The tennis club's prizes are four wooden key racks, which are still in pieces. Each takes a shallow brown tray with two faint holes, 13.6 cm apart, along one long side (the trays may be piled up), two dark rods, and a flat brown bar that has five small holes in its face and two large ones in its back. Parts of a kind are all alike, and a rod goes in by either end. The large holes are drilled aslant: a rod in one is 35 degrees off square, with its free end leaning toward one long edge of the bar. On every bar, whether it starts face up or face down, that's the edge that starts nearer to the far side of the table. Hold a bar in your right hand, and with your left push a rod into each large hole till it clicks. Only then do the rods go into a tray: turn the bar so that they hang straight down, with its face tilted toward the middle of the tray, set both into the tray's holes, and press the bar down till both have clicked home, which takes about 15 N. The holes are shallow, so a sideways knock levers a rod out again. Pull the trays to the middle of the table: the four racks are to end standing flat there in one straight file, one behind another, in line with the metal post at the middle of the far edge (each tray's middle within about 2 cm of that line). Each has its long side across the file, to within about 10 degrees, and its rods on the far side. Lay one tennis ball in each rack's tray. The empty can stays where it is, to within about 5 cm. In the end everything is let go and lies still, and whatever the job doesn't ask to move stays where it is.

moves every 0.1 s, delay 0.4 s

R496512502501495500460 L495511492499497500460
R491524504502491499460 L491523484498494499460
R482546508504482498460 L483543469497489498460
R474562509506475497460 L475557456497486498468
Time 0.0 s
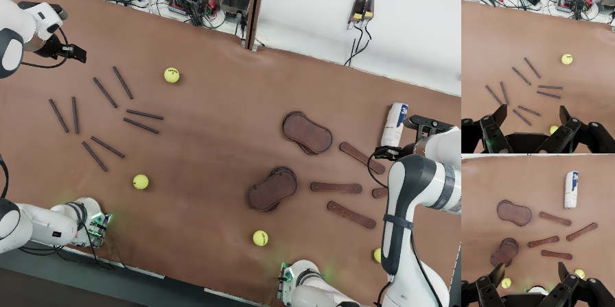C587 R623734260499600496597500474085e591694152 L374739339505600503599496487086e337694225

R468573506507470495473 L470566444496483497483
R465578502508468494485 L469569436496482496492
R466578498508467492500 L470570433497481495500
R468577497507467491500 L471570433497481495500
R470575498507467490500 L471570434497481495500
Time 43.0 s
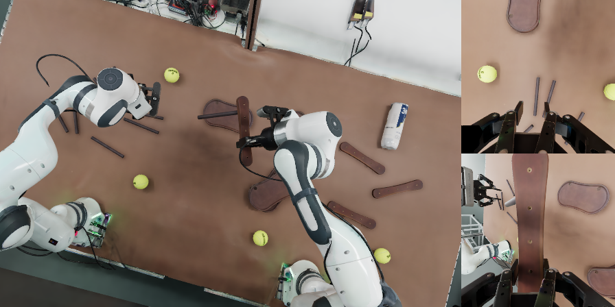C587 R511764273438578491577563507040e579697163 L413804315500600500487500401037e346695225

L475566502
L482549500
L487536500
L488519499
L488507499
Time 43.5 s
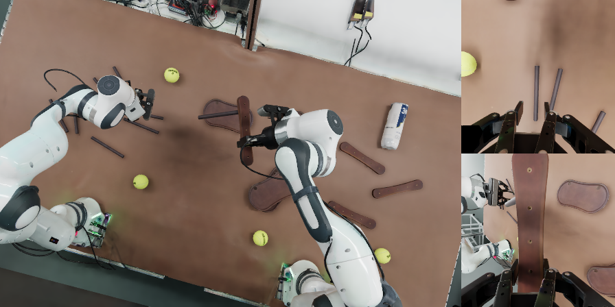C587 R511764274438578490577563506040e579698164 L401832317499600499481498402037e349699235

L488500500
L488497500
L488497500
L489498498
L491498496
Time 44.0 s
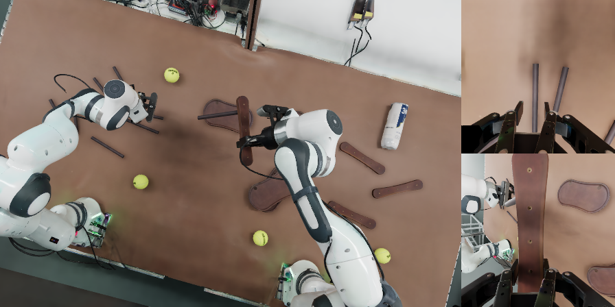C587 R511764273438578489577563507040e579698164 L400845317499600498481498402037e352703242

L494497495
L497496495
L499497497
hold
hold
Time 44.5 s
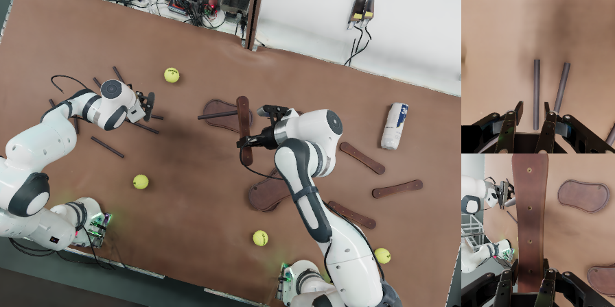C587 R511764274438578489577563507040e579698164 L397845318499600499480499402037e351703241

L502502501
L502502501
L502502501
L502502501
L502502501
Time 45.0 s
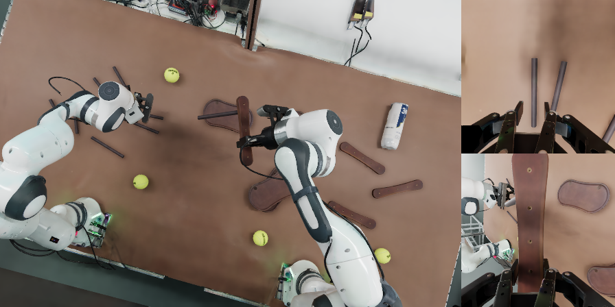C587 R511764274438578489577563507040e579698164 L397843317499600500480499402037e351702240

L502502501
L502502501
L502502501
L502502501
L502502501
L502501502
L502501502
L502500502
L502500502
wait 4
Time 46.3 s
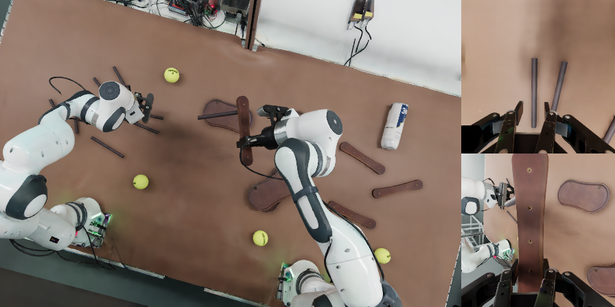C587 R511764274438578489577563507040e579698164 L397844317499600499480499402037e351702240

L501505499
L502510499
L503519499
L505525500
L505529500
L506529501
L505526502
